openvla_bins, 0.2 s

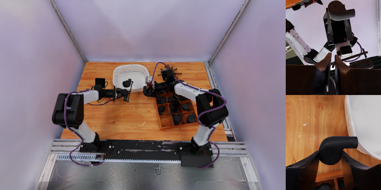R 35 -17 872, -86 18 48, 2 -92 38, 40. L -99 -15 819, 95 1 31, -5 -98 21, 3. Camera 853, -2 -51 -86

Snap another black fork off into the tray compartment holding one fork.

144 139 120 128 142 104 0 128 128 128 128 128 128 0
